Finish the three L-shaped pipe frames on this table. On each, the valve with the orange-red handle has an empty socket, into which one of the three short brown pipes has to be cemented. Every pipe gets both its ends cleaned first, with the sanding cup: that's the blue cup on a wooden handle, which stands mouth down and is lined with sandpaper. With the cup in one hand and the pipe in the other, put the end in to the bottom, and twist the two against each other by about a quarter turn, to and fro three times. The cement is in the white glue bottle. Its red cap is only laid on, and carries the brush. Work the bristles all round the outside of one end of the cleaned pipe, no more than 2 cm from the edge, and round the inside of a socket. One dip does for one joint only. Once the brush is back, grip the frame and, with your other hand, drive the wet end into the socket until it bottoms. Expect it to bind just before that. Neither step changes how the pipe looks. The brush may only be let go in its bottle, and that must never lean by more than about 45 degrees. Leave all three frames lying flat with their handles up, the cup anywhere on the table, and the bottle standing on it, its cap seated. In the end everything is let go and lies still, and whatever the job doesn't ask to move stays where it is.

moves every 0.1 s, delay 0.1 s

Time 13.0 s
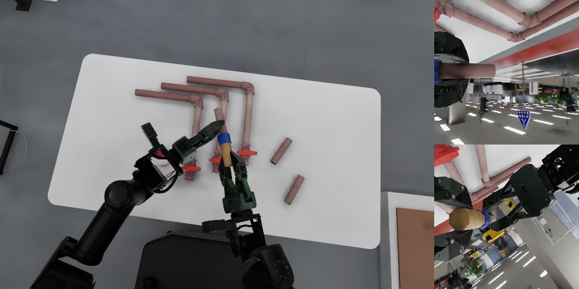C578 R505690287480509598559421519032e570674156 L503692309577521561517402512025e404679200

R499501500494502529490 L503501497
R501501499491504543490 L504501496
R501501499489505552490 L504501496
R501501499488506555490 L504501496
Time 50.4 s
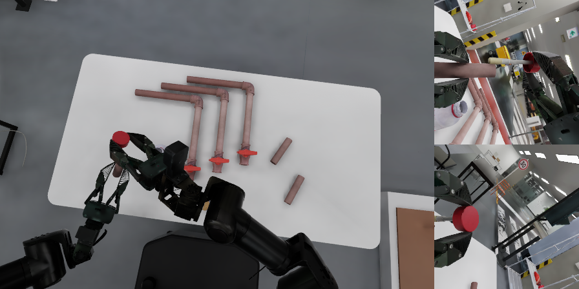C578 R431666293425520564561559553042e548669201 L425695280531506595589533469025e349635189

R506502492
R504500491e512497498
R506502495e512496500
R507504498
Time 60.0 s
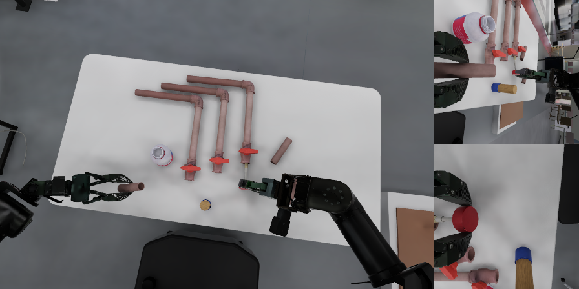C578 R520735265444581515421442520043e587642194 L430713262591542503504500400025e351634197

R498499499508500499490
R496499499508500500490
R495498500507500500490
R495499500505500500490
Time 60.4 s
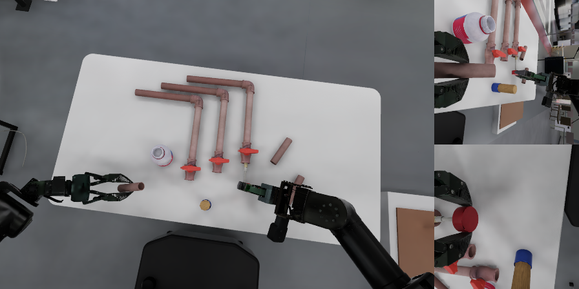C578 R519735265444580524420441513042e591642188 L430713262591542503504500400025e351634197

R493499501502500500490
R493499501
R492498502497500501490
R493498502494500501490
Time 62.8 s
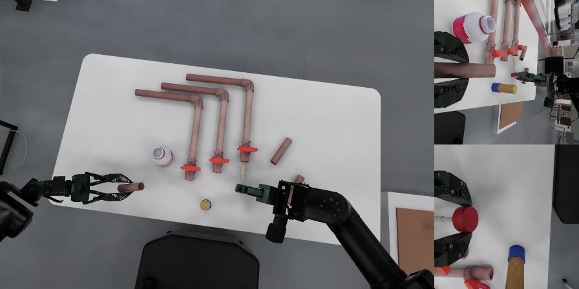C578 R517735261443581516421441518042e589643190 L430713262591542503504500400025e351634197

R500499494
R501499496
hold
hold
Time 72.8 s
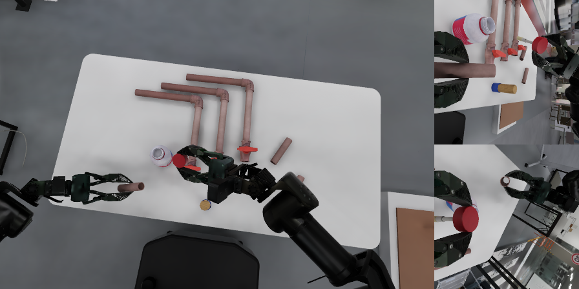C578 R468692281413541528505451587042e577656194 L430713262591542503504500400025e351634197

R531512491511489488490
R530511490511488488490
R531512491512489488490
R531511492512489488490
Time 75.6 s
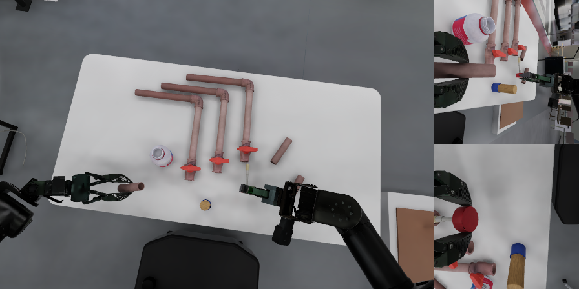C578 R521730261444581518421441516042e591644186 L430713262591542503504500400025e351634197

hold
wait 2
R498505501498499500490
R496510502496499501490
R493509504
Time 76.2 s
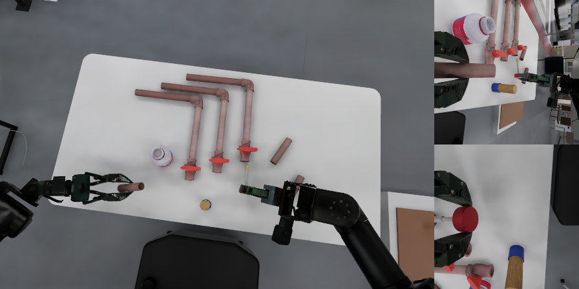C578 R520732261443581515421441516042e590645187 L430713262591542503504500400025e351634197

R493508504
R496504505
R499501506
R501499508
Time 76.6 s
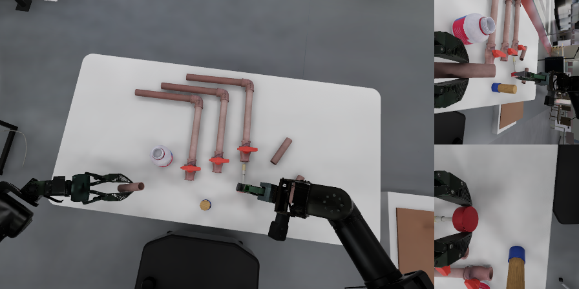C578 R518735262443581514421441517042e587647190 L430713262591542503504500400025e351634197

R501499509
R501499509
R500498509
R500498509
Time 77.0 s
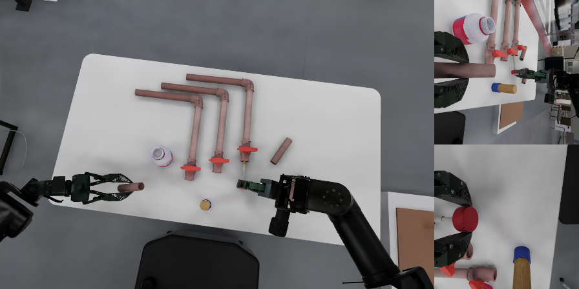C578 R518735265443581514421441517042e585647193 L430713262591542503504500400025e351634197

R501499508
R501499505
R500499502
hold
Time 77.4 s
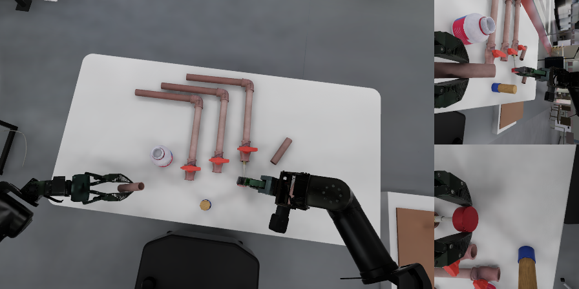C578 R519735267443581514421441517042e584647195 L430713262591542503504500400025e351634197

hold
R503499501
R505499501
R507499501
R508499500502500499490
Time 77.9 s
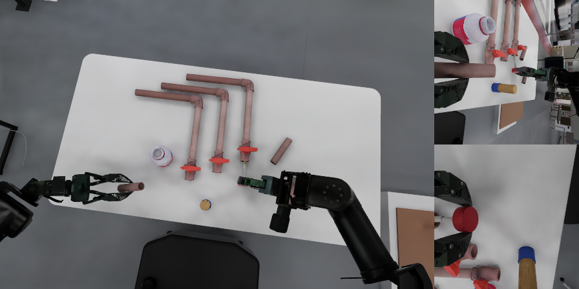C578 R519735267442581514421441517042e584646194 L430713262591542503504500400025e351634197

R505499500505500499490
R500499500508500499490
R496500499507500499490
R495500498506500500490
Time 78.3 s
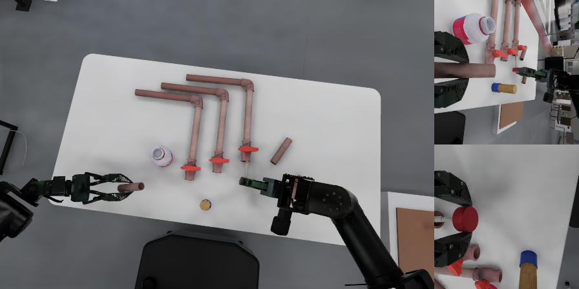C578 R521735268444580520420441512042e587646191 L430713262591542503504500400025e351634197

R494499499503500500490
R494500499
R493498502499500501490
R492498501497500501490
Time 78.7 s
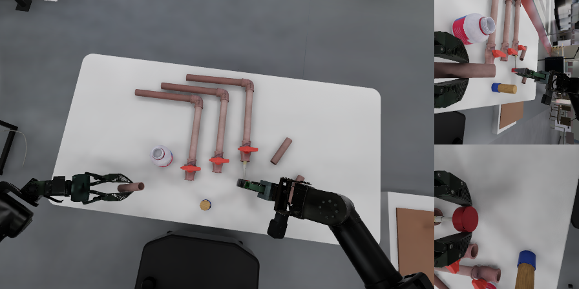C578 R518735267444580523420441511042e587647189 L430713262591542503504500400025e351634197

R495499502495500500490
R495499502493500501490
R498498503492500501490
R500498503491500501490
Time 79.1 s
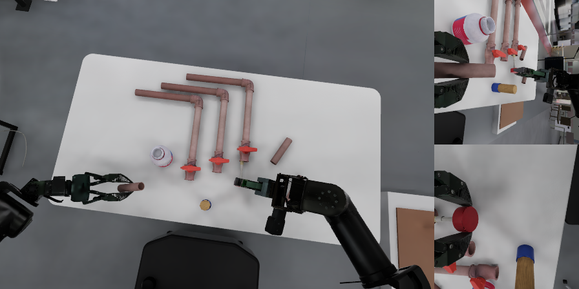C578 R516735267443581516421441516042e584647193 L430713262591542503504500400025e351634197

R502498503492500501490
R503499503493500500490
R505500502494500500490
R507500502496500500490
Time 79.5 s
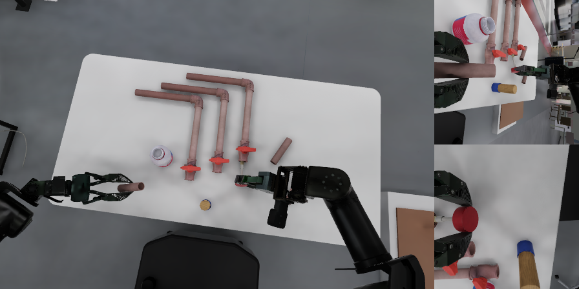C578 R517734267442581507422442522042e580647200 L430713262591542503504500400025e351634197

R509501501
R510502499501500499490
R509503498504500499490
R509502498505500499490
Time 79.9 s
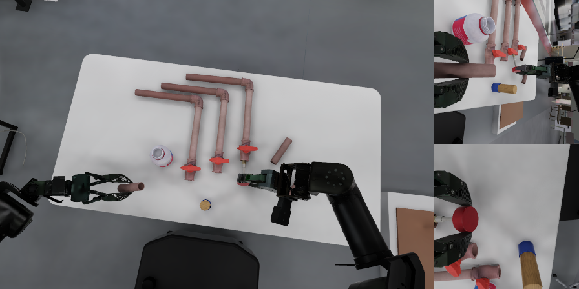C578 R519734268442581506422442522042e580646201 L430713262591542503504500400025e351634197

R505501497507500499490
R503500499509500499490
R500500497509500499490
R499500498509500499490
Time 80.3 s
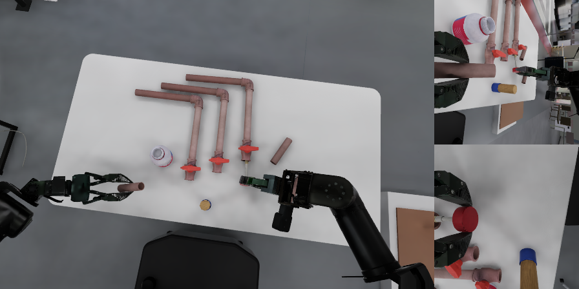C578 R521735268443581515421441516042e584646195 L430713262591542503504500400025e351634197

R496500498503500500490
R494500498496500501490
R495498501497500501490
R498498503
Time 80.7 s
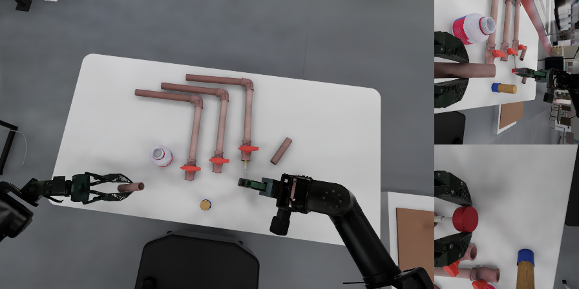C578 R519735267443580517421441515042e586647192 L430713262591542503504500400025e351634197

hold
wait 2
R501499503498498500490
R501498505497496500490
R498497507
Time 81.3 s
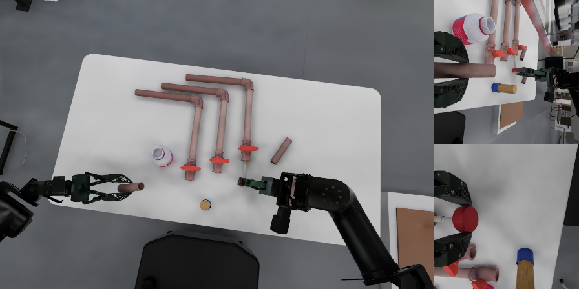C578 R519735267442581514421441514042e584646194 L430713262591542503504500400025e351634197

R495498504501499500490
R497500500504500499490
R500501499507500499490
R504501497507500500490
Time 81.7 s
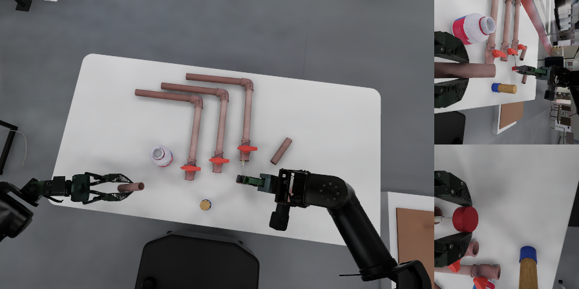C578 R518734269443580516420441511042e584646195 L430713262591542503504500400025e351634197

R505501497506500500490
R507500498504500500490
R507500499
R507499500498500500490
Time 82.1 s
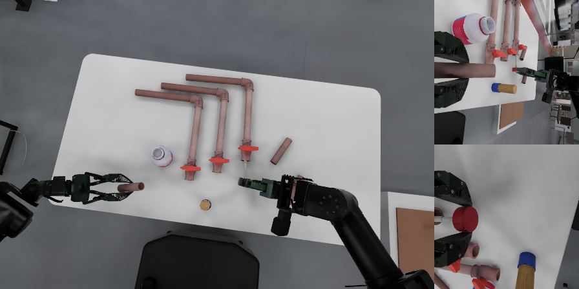C578 R520735268443579522420440507042e587646191 L430713262591542503504500400025e351634197

R506499500496500500490
R504498502494500500490
R503499501493500500490
R501499503492500501490
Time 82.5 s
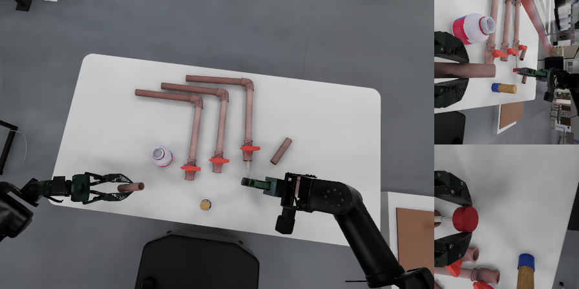C578 R523735268443580516420441511042e585645194 L430713262591542503504500400025e351634197

R500499502491500501490
R497499503492500500490
R496499503494500500490
R494499502495500500490
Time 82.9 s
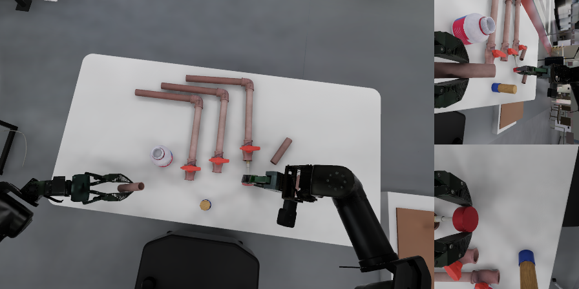C578 R522734268442581506420442518042e580645202 L430713262591542503504500400025e351634197

R494499502496500500490
R494500501499500500490
R494501500
R494501498503500500490
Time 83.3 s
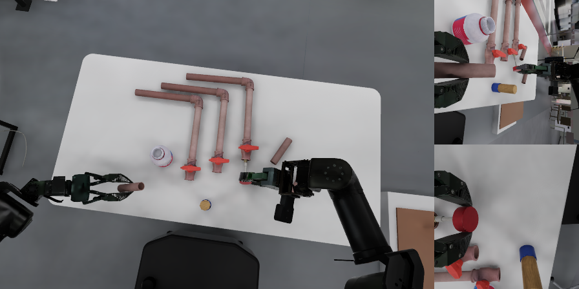C578 R520734269442582504420443520042e578645204 L430713262591542503504500400025e351634197

R495501498505500500490
R497501497507500500490
R498501498508500500490
R500500497508500500490
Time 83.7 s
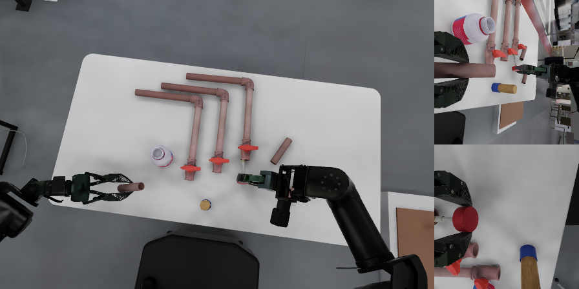C578 R518734269442581512420441514042e582646199 L430713262591542503504500400025e351634197

R502500497508500500490
R504500497502500500490
R506500497496500500490
R505499496496500500490
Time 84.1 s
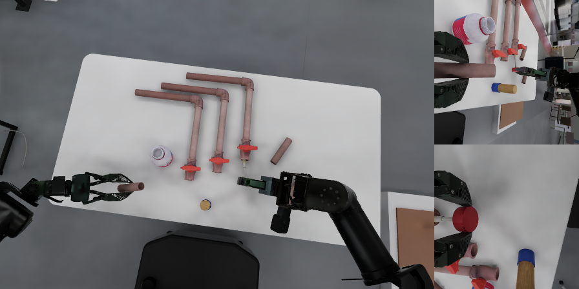C578 R519735268443580516420441511042e585646194 L430713262591542503504500400025e351634197

R502499494497500500490
R501500491
R501500491
R501501491
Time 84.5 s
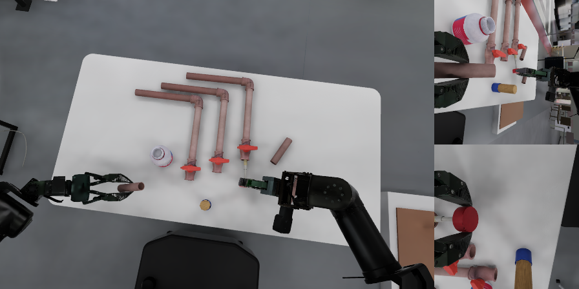C578 R520734266443581513420441513042e585646195 L430713262591542503504500400025e351634197

R500501491
R499500492
R500500495
hold
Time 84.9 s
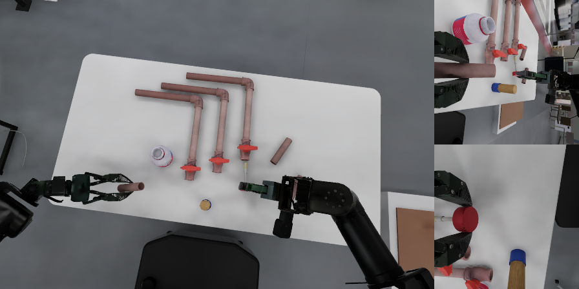C578 R520734263443581513420441513042e586645192 L430713262591542503504500400025e351634197

hold
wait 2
R499493499500501501490
R498487499499503503490
R496475499496506506490
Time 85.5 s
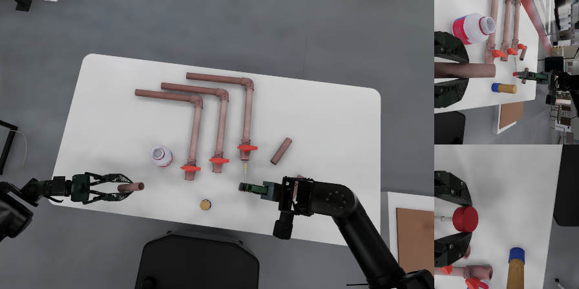C578 R520733262442580513421440515042e587645191 L430713262591542503504500400025e351634197

R494468499494508507490
R489463501492509509490
R485464502491511511490
R480470506491511512490
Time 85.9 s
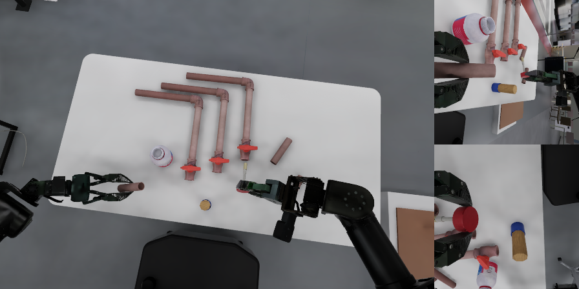C578 R516720262434574513431434530042e590643189 L430713262591542503504500400025e351634197

R477477507491511512490
R473483508490511511490
R470485508490511511490
R469485508491511512490
